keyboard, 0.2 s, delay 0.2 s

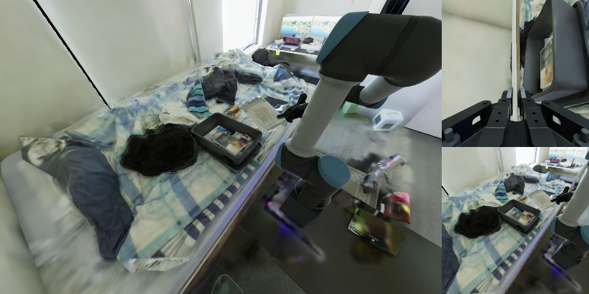R 296 522 647, -97 15 -19, 10 97 23, 8. Camera 769, -3 76 65, 100 4 0

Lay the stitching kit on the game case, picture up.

> a1 x8
